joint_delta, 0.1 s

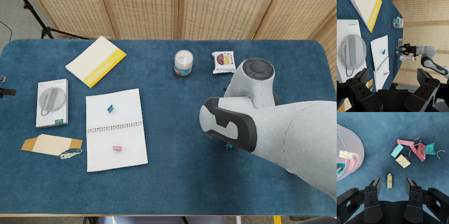R joints 10 21 -4 -130 1 151 84, 533 -198 50, 0 -2 -100, -84 55 -1, 44. L joints 39 65 16 -55 -64 58 2, 551 536 158, 7 -96 -26, 2 -26 97, 85. Camera 234 -14 824, 37 3 -93, 7 -100 -1

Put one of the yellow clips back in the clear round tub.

R485535513527518509474501 L500500500500500500500499
